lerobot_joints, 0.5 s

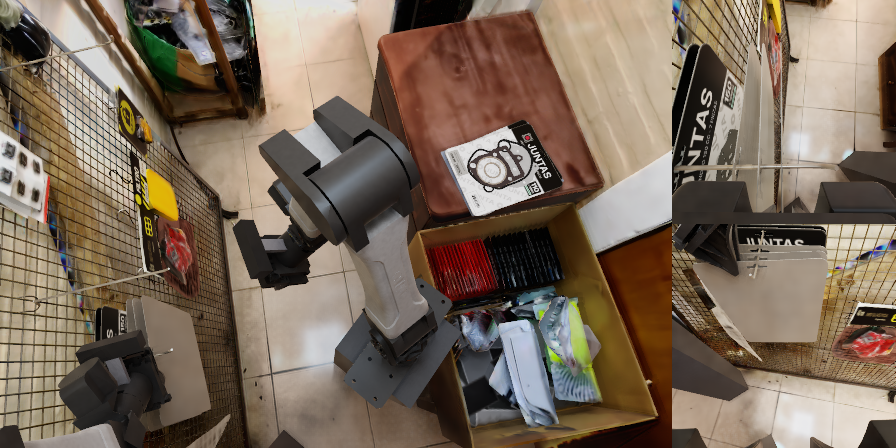R joints -15 116 28 7 -45 -70, 241 -186 70, 29 65 -70, 87 -48 -8, 40. L joints -20 128 35 33 9 14, 296 92 29, 42 -32 -85, -59 -80 1, 14. Camera 53 -116 889, 19 -26 -95, -79 -61 1
{"right_j1.pos": -15.1, "right_j2.pos": 115.6, "right_j3.pos": 27.7, "right_j4.pos": 7.3, "right_j5.pos": -45.3, "right_j6.pos": -70.2, "right_grip.pos": 55, "left_j1.pos": -19.8, "left_j2.pos": 127.5, "left_j3.pos": 35.5, "left_j4.pos": 32.8, "left_j5.pos": 9.1, "left_j6.pos": 14.1, "left_grip.pos": 20}

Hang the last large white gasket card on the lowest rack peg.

{"right_j1.pos": -15.1, "right_j2.pos": 115.6, "right_j3.pos": 27.7, "right_j4.pos": 7.3, "right_j5.pos": -45.3, "right_j6.pos": -70.2, "right_grip.pos": 54, "left_j1.pos": -20.8, "left_j2.pos": 105.5, "left_j3.pos": 29.1, "left_j4.pos": 18.0, "left_j5.pos": 8.5, "left_j6.pos": 13.2, "left_grip.pos": 31}
